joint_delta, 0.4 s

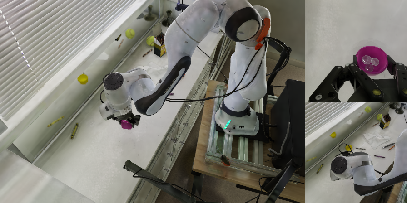R joints 16 12 14 -127 -15 133 -49, 466 242 66, -1 -15 -99, -100 0 1, 58. Camera 196 800 1004, 16 -60 -78, -96 -27 1

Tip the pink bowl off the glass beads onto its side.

R335498592408960676017460
